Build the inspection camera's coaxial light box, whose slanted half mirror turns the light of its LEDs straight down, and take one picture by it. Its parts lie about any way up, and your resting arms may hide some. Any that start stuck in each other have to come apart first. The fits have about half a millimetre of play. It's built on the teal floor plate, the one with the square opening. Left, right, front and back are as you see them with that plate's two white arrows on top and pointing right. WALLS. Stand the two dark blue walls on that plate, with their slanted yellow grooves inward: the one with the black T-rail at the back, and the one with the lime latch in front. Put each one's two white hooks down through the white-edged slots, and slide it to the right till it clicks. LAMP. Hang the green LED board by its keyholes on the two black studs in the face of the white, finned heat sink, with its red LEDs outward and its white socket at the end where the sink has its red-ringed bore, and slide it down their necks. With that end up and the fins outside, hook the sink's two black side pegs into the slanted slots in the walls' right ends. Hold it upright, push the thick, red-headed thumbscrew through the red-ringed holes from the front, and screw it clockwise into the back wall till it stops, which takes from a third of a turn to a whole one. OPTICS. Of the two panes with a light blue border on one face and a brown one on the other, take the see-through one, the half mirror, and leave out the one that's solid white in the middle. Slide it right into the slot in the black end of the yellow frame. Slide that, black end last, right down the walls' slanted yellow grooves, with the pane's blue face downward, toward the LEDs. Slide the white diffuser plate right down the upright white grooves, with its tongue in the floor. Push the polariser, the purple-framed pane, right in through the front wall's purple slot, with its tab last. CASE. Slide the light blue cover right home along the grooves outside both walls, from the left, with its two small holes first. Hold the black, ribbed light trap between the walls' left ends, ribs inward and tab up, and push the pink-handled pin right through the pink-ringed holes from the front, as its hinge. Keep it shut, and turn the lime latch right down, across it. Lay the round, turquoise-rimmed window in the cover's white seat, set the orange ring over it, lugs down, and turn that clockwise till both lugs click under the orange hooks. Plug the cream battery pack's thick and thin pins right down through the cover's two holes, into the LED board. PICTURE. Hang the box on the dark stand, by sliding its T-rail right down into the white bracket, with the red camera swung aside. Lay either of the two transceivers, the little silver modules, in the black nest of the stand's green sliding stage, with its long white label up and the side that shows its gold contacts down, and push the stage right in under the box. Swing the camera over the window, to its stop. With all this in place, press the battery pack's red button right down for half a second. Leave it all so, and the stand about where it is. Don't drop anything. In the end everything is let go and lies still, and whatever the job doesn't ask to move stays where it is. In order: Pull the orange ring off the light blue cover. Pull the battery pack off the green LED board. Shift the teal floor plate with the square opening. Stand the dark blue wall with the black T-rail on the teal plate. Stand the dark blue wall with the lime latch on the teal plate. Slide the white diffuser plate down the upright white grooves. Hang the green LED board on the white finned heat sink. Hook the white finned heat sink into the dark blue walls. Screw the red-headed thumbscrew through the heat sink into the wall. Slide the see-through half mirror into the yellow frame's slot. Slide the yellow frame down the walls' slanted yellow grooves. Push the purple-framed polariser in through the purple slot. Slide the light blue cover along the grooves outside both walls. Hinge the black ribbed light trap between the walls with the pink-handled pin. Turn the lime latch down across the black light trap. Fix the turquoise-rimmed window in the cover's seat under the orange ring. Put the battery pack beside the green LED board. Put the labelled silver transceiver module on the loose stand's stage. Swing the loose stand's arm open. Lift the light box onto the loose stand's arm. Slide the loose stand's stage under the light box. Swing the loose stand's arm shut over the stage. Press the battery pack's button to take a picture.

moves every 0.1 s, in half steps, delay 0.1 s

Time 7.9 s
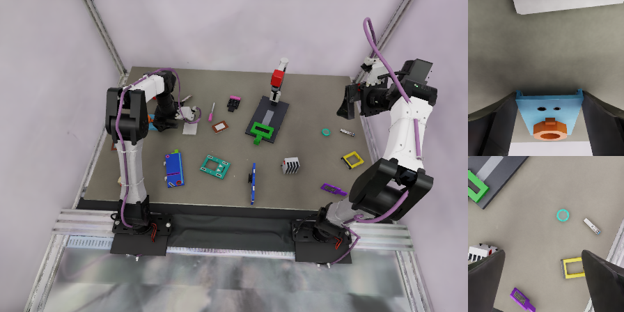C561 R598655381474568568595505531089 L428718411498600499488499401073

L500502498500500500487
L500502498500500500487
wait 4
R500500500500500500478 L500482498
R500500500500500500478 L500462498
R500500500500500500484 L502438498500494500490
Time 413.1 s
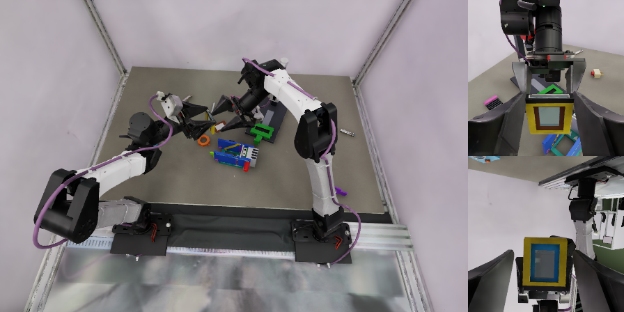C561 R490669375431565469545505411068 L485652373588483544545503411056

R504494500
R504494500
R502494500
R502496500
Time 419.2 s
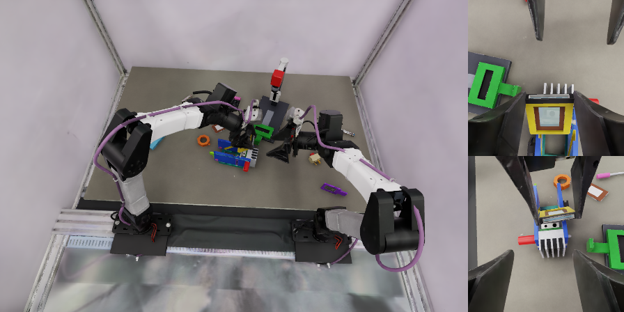C561 R533676358408528526530508595068 L522684368585551485482501402056

R500498500514500501500 L505512470490514498490
R500498500512500501500 L503512470490514498490
R500498500510500502500 L503512470490514498490
R500494504508500500500 L503512474492512498490
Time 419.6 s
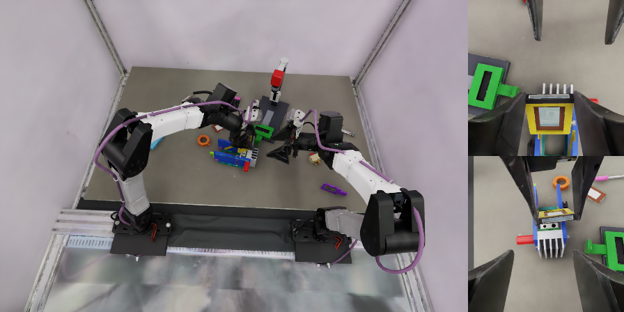C561 R533676358407526527529505596068 L522684367585550483480501402056

R500496504 L501508480494508498490
L501504486496506498490
L500500490
L500502494
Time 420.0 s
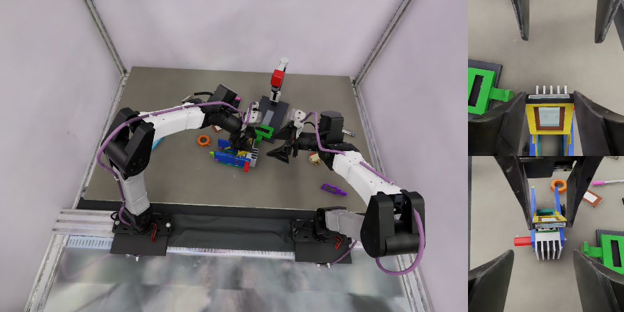C561 R533675358407525527529502596068 L523685365585548478476498403056

L498504496
L498504498
L498504498
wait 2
L498504498
hold
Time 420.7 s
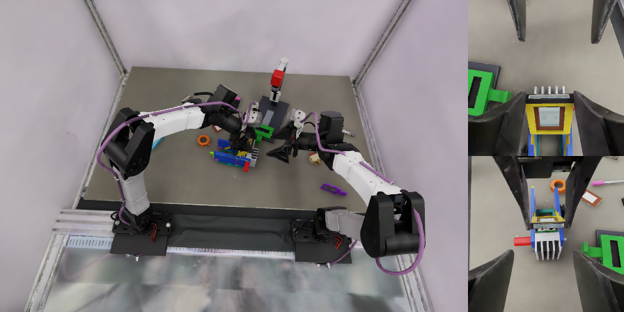C561 R533675359407525527529502596068 L523685365585548478476498403056

hold
hold
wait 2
L498500506
L494500508502498502490
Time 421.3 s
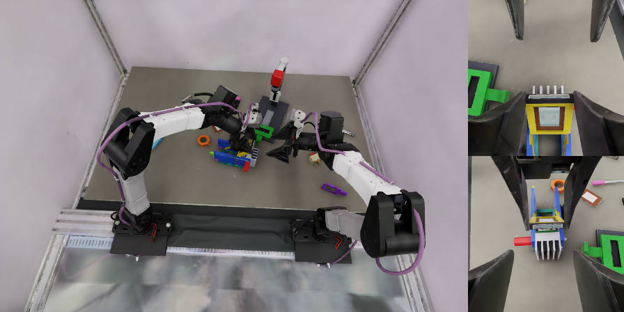C561 R533675358407526527529502596068 L522686364584549477475497403056

L494500508
L494500508
L494500508
L494500508
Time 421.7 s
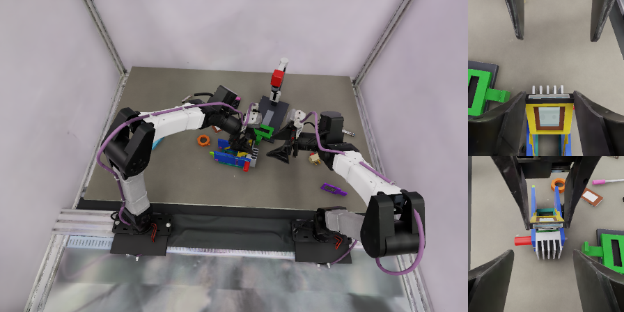C561 R533675358407526527529503596068 L522686364584549477475497403056

L496498508
L498498506
L498498506
L500496506
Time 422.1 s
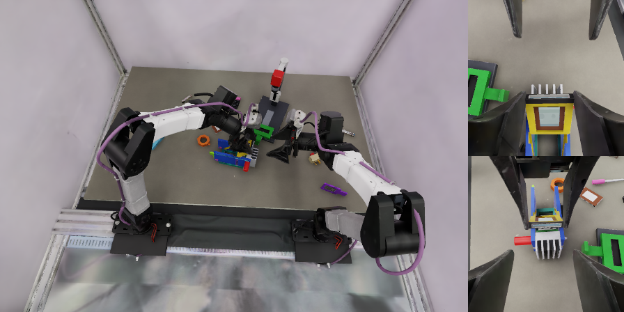C561 R533675358407526528529503596068 L522686364584549477475497403056

L500496506
L500496506
L500494506
L500496504
L500496504
L500494504
L500496504
L500496506
L498496508
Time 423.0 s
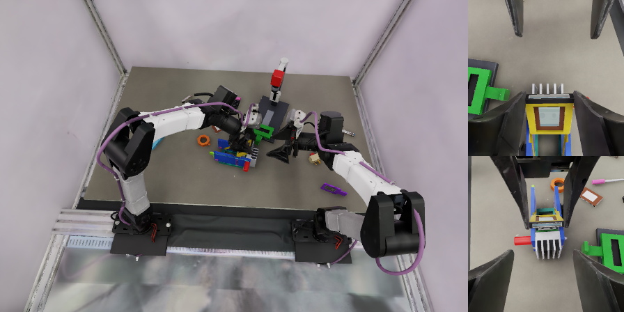C561 R533675358407526528529503596068 L522686364584550478476498403056

L498496508
L498500504
hold
L500506496
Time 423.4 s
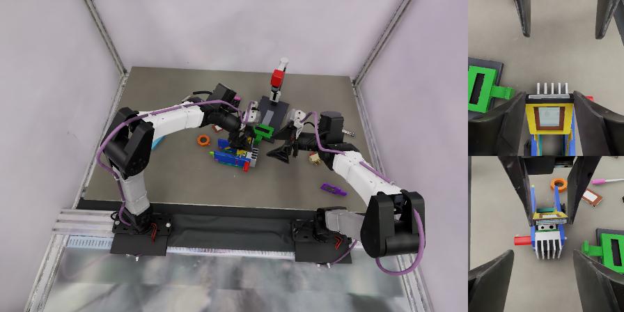C561 R533675358407526528529503596068 L522685366584549479476499403056

L500506494
L500506494
L500506496
L500504496
L500504496
L500504496
L500504496
L500504498
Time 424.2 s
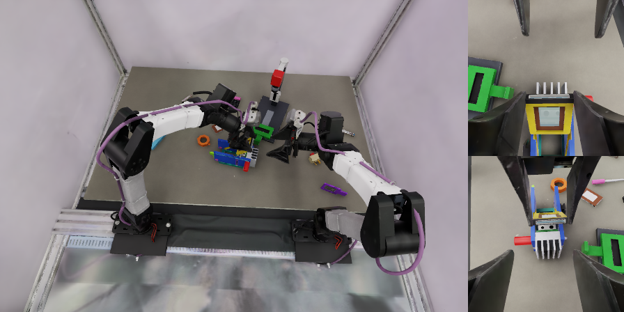C561 R533675358407526528529503596068 L521686366584550478476499403056

L500504498
L500504498
L500504498
L500502498
L500502498
hold
hold
L502500496
L504502494
L504502494
L502502494
L502502494
L502502494
L502502494
L502502494
L502502496
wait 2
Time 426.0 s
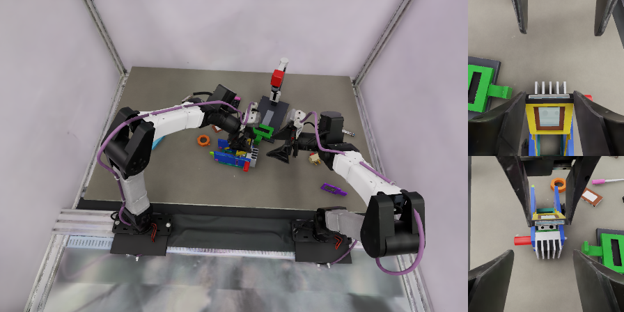C561 R533675358407526528529503596068 L521686365584550478476498403056

hold
hold
hold
hold
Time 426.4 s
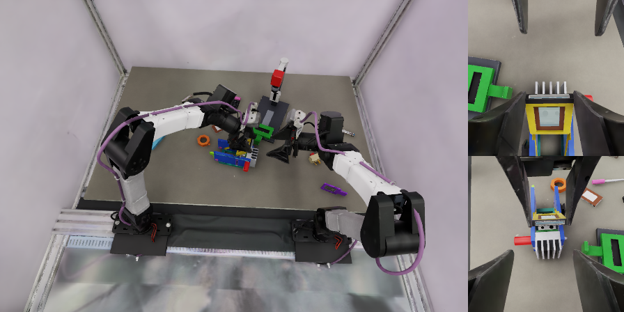C561 R533675358407526528529503596068 L521686366584550478476498403056

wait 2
L500500496
L500500494
L500500496
L498498496
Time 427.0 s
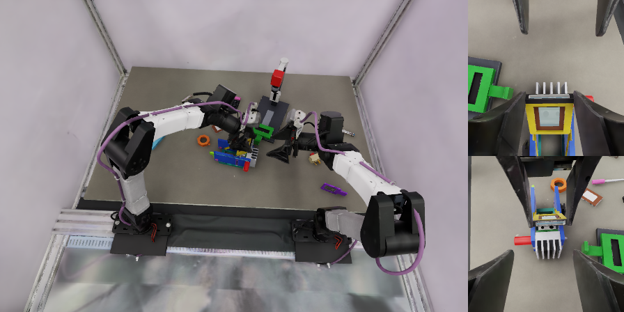C561 R533675358407526528529503596068 L522686366584549479476499403056

L498498494
L498498494
L498498494
L498498494
L498498494
L498498494
L498500496
L498500496
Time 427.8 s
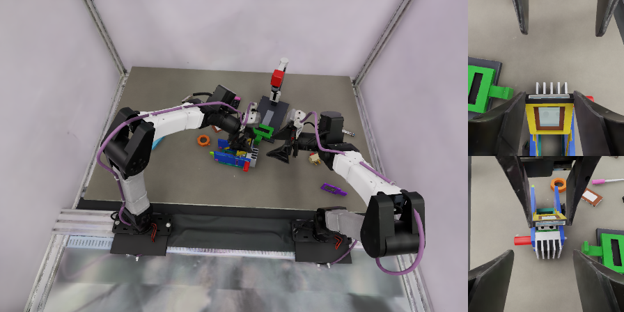C561 R533675358407526528529503596068 L522686365584549478476499403056

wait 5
L496498500
L496498502
L496498502
L498498502
